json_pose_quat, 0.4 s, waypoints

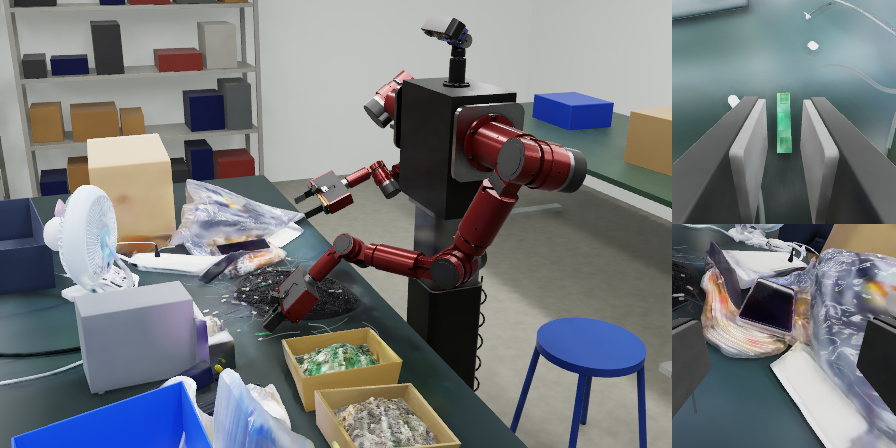R 286 -440 136, 92 -2 -39, 10 -95 29, 78. L 548 101 29, 68 -12 -72, -17 -98 0, 17. Camera 945 1676 884, -32 -88 -34, -94 34 0
{"right": {"position": [0.286, -0.440, 0.136], "rotation": [0.092, 0.823, 0.122, 0.547], "gripper": 0.078}, "left": {"position": [0.548, 0.101, 0.029], "rotation": [0.033, 0.924, -0.080, 0.373], "gripper": 0.017}}

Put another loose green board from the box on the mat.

{"left": {"position": [0.542, 0.114, 0.099], "rotation": [0.034, 0.923, -0.080, 0.374]}}
